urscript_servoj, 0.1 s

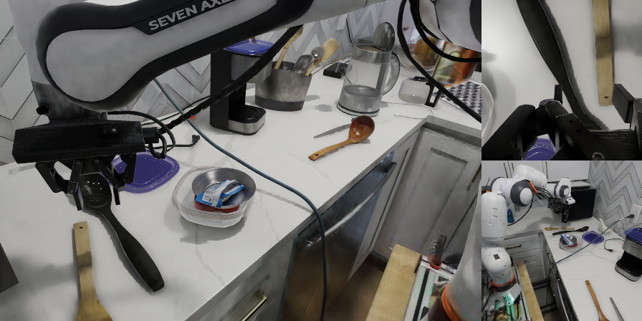R joints 15 16 15 -95 -7 113 68, 577 300 116, 2 -1 -100, 59 80 1, 54. Camera 159 509 468, 47 -70 -53, -81 -58 6
servoj([0.2609, 0.2871, 0.2585, -1.6612, -0.1194, 1.9780, 1.1808])
rq_move(98)

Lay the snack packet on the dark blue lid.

servoj([0.2204, 0.1345, 0.2298, -1.8489, -0.0488, 2.0034, 1.2690])
rq_move(97)
